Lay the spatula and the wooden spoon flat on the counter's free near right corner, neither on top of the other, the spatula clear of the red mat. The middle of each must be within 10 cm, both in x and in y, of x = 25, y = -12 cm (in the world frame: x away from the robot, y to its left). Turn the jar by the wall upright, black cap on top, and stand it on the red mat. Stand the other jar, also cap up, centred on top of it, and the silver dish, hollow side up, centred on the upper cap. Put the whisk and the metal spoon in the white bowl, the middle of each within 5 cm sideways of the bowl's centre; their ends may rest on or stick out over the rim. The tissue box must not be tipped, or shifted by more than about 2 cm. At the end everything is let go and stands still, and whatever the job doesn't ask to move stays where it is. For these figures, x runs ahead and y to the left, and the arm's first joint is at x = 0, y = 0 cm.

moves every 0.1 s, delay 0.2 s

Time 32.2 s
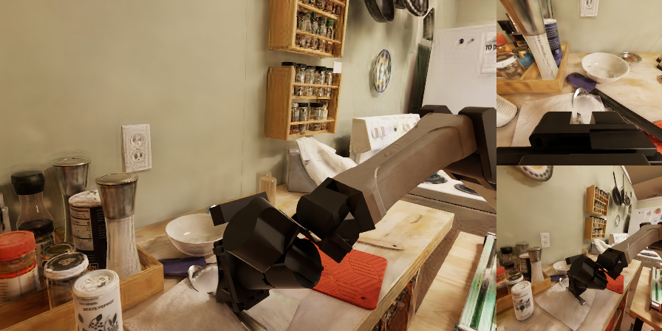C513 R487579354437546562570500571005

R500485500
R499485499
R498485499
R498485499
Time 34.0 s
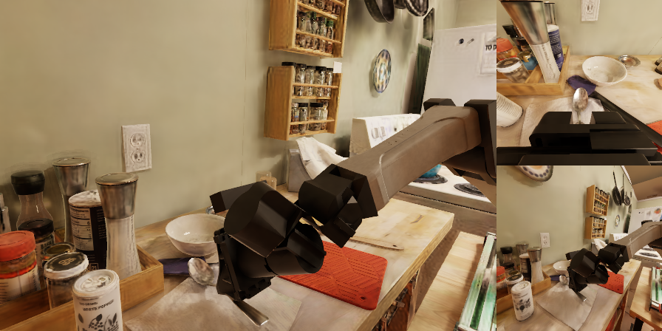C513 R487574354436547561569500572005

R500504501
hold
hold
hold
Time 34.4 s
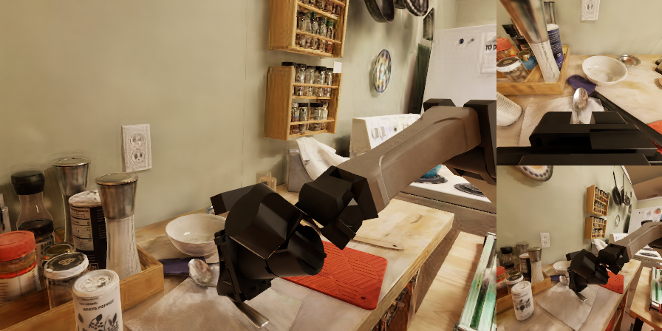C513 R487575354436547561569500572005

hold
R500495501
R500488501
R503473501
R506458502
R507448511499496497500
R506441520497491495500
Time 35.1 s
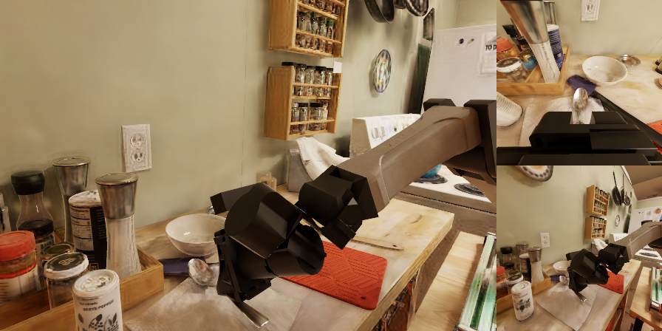C513 R487574354436547561569500572005

R502450529495484493500
R501467538495480490500
R501488541497475487500
R498501534498471487500
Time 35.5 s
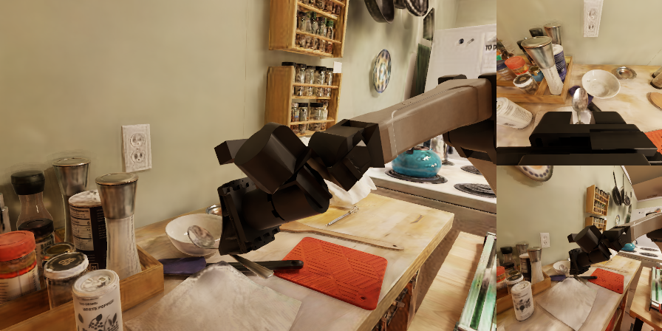C513 R488557359432549554563501577005

R497504526499468488500
R495498521499467491500
R493492520498466493500
R493489521498466494500
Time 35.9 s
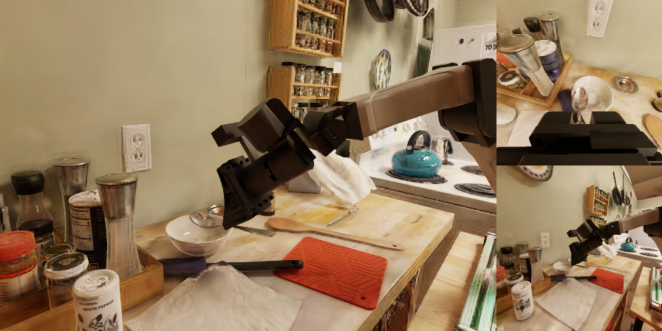C513 R489557375430560539546495589005

R493490523498466495500
R493489523497466495500
R495497522496466494500
R498511522496466491500
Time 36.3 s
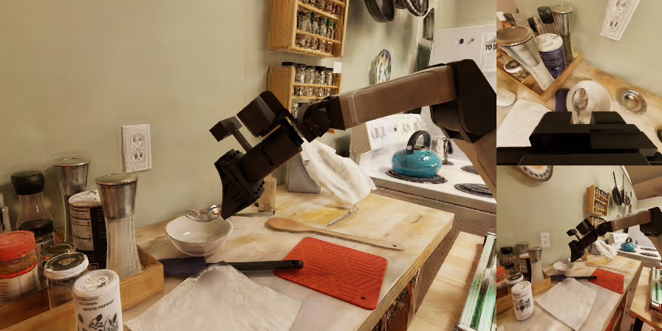C513 R487554385425564518520495598005

R499536520495467488500
R503554515494470486500
R508556504494476486500
R508552493494483487500
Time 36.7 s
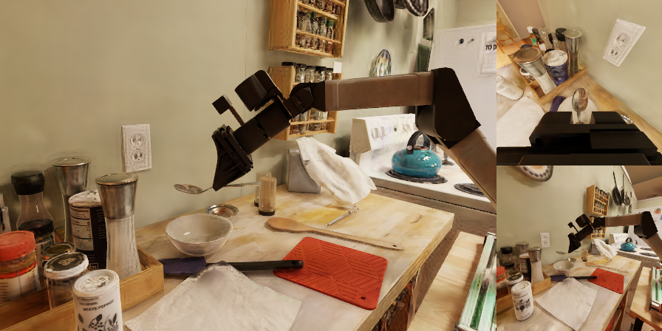C513 R482547398421561497493495600005

R505542487495489491500
R499533486496492494500
R498530488496495495500
R497531489496496495500
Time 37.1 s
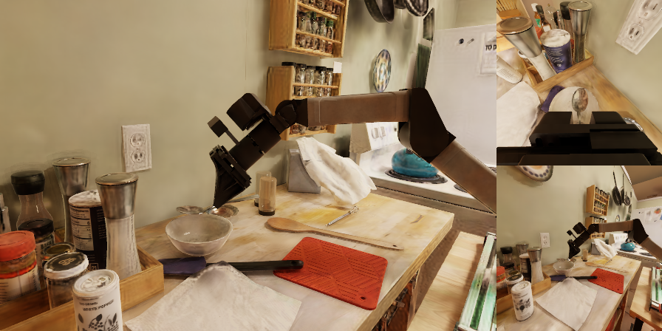C513 R483557401427567486480499598005

R499532489496496495500
R499529490497497496500
R498527490497497497500
R498529490497497497500
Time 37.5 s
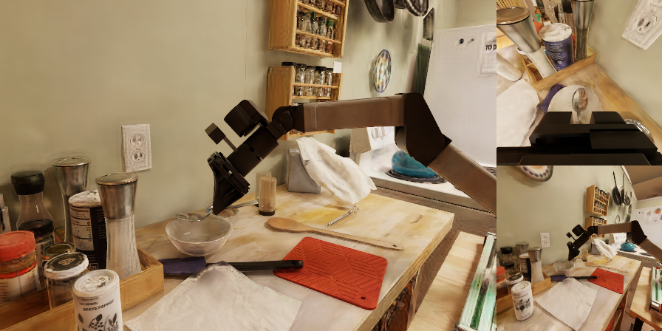C513 R482561400428567484478500598005

R499532490497497496500
R501532490497497495500
R501530490497497495500
R501530490497497495500
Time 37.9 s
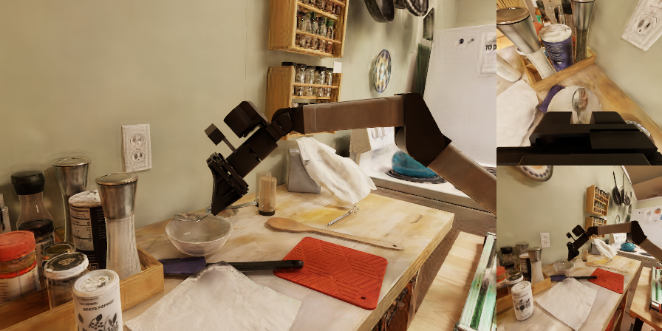C513 R481561400427566484478499598005

R502530490497497495500
R502530490497497495500
R502530490497497495500
R502527491497498495500
R503520493498498496500
R502508497
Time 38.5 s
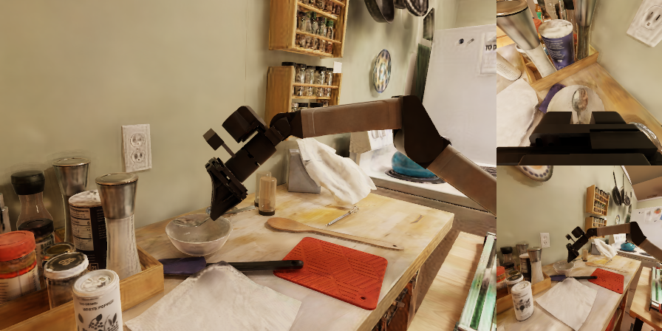C513 R481565399428567482477501597005

R501498500
R500497501
R500497501
R500497501
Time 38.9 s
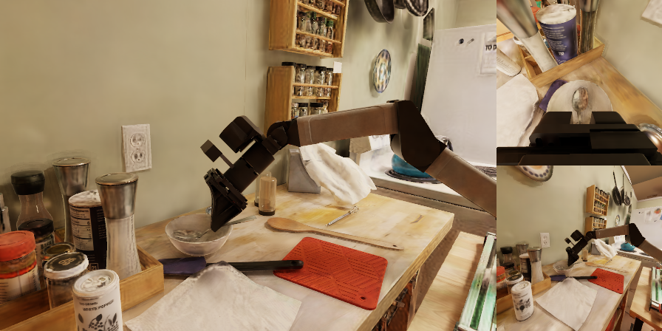C513 R482570398430569480475503597005

R500497501
R500497501
R500497501
R500497501
R500497501
R500497501
R500497501500501500526
R500497501500501500526
R500498501500501500517
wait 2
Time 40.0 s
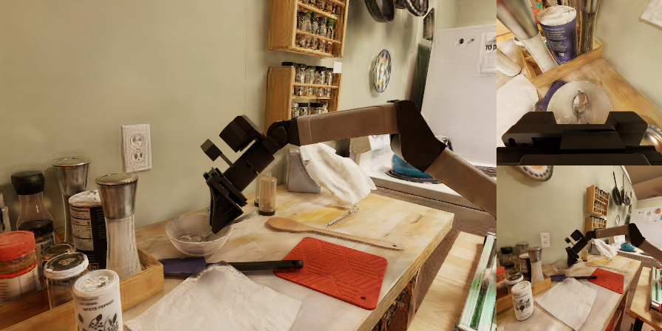C513 R482569398430569480475503597032

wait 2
R503493501
R505486501500500501500
R509470502499500503500
R512455502499500505500
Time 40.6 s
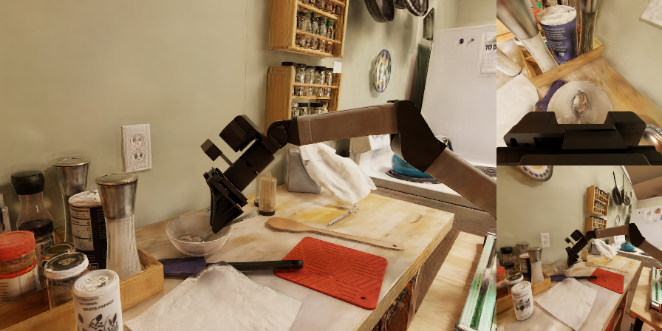C513 R482569397431569480475503597031

R519444503498505505500
R523435507498510505500
R526444513498517503500
R526460518499523499500
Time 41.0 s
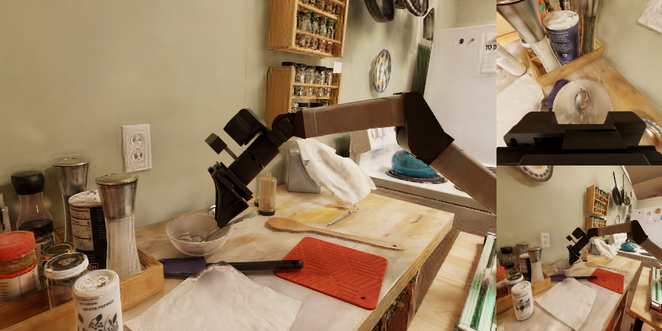C513 R486563396431569480476504597031

R527479521499528496500
R528491521500530494500
R530494521500532495500
R528489521501532497500
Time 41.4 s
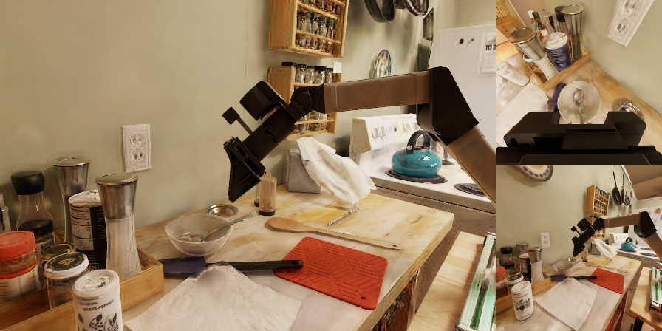C513 R492552399429569491493506600031

R527481521502533500500
R524476522503533503500
R525477521503533504500
R525480519504532504500
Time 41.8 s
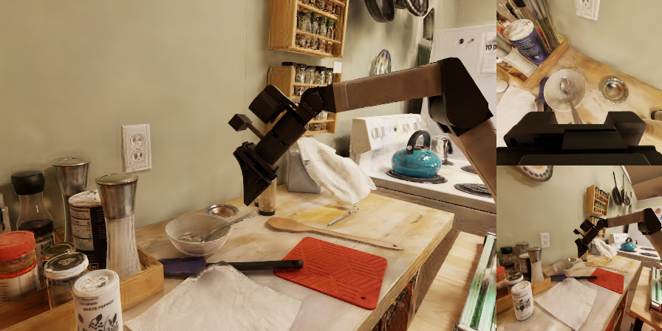C513 R500555403435576507518506598031

R524483517503532505500
R524484516503532505500
R525486515502532505500
R526486516502532506500
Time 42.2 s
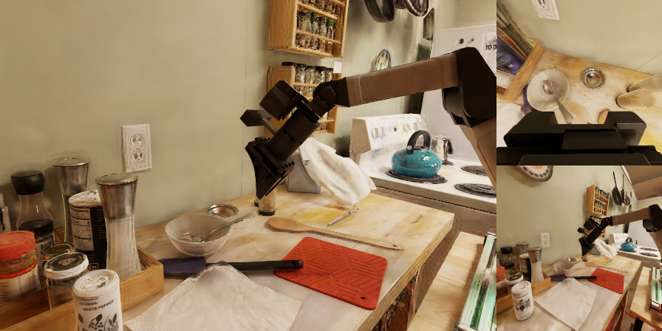C513 R508553408443577530549503587031

R529488515501532505500
R532490514501531504500
R533492514500531503500
R535495514500531503500
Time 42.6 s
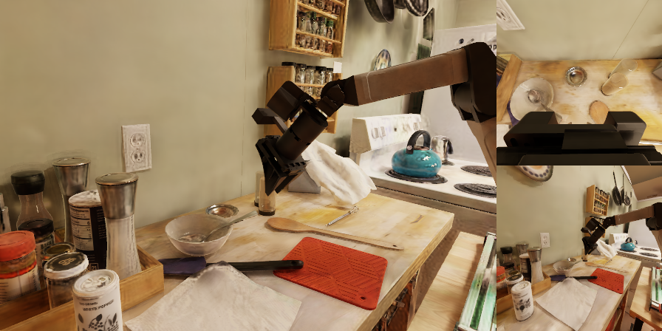C513 R514552413452575545572504570031

R536497514500531503500
R537498514500532502500
R537498515500532502500
R537499516500532502500
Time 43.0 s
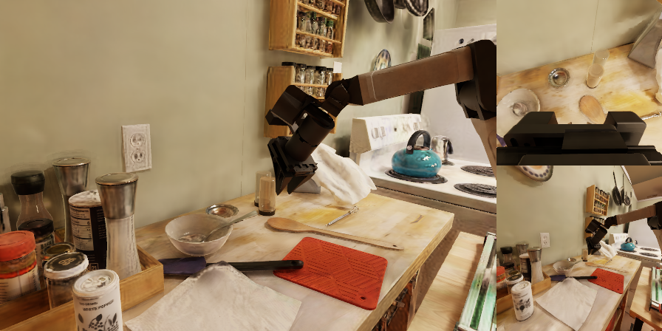C513 R521553415465575556588505548031

R538500517501532502500
R539502518501532501500
R539505517501532500500
R538507517501532499500
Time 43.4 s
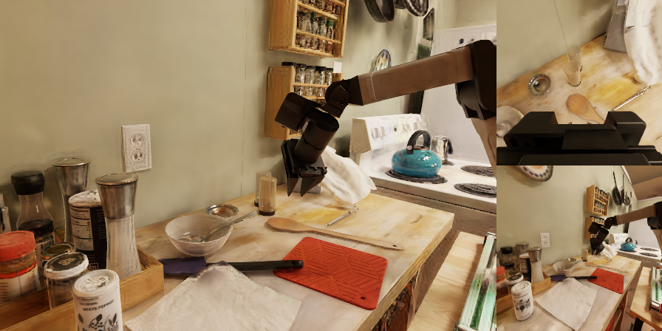C513 R528555419481576562597506522031

R537510517502532498500
R535512517503531497500
R534515517504531496500
R534515516505530496500
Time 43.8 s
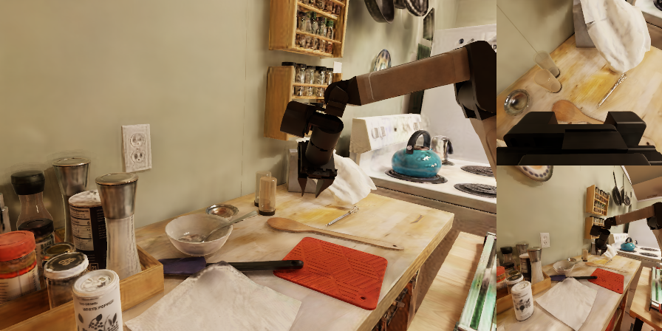C513 R537556422500577564600505493031

R533513516506529495500
R530510515507525495500
R525507514507522496500
R519504511506515497500
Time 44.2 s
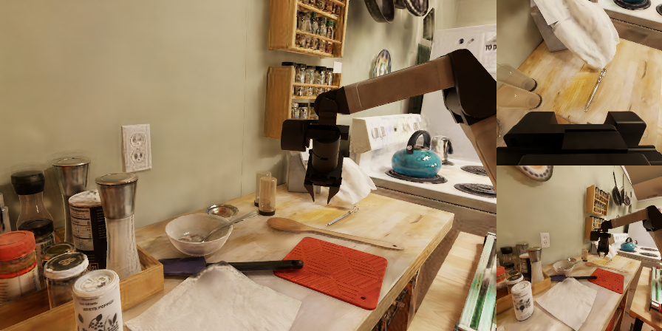C513 R546561426522575563594501467031

R516502510506512498500
R514502510506510498500
R513503510506510497500
R512505510506510497500
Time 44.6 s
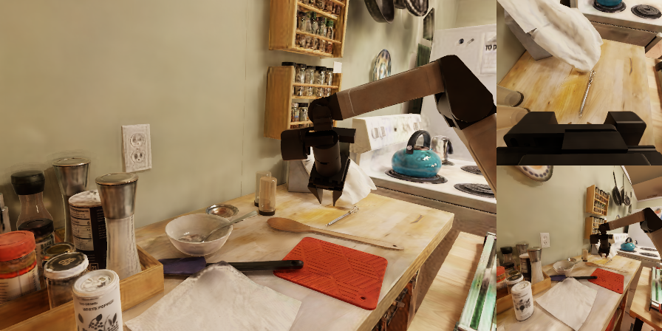C513 R550563428532572562588500453031

R512505510506510497500
R512504510506509497500
R511503510505508498500
R508502509505505498500
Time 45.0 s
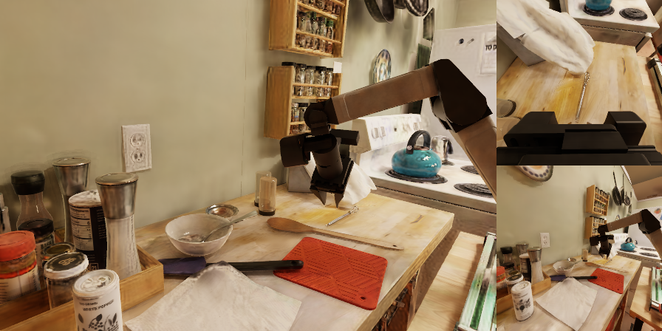C513 R553564429539569561584499446031

R505501508504503499500
R504500507503502499500
R503501507503502499500
R503501507503502499500
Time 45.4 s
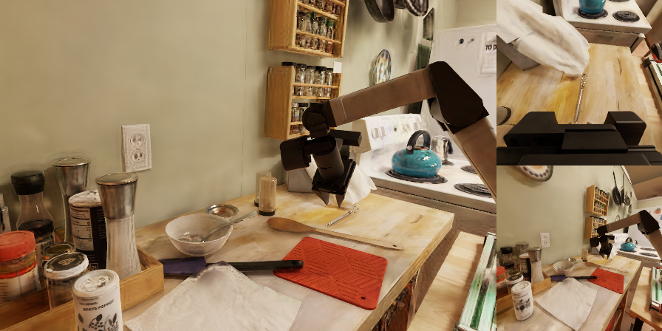C513 R555565430543567560582500442031

R502501507503501499500
R502501506
R501500504
hold
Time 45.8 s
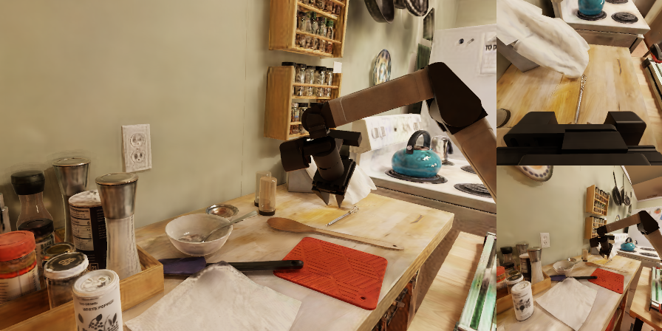C513 R555565431544566561581500442031

hold
hold
hold
hold
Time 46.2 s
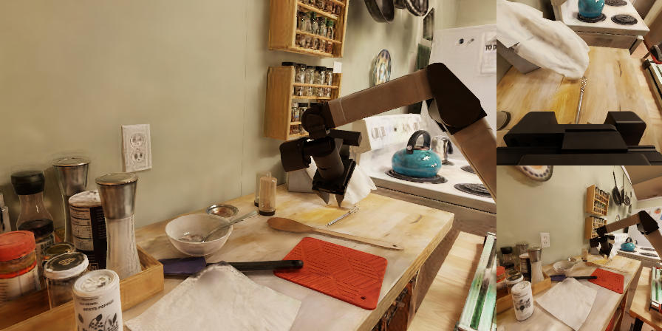C513 R556565432544565562581500441031

R503505504499502500500
R507509508499504500500
R514517517499508500500
R517522521499510500500
R515523518499509501500
R511525513500506501500
R506523508500504502500
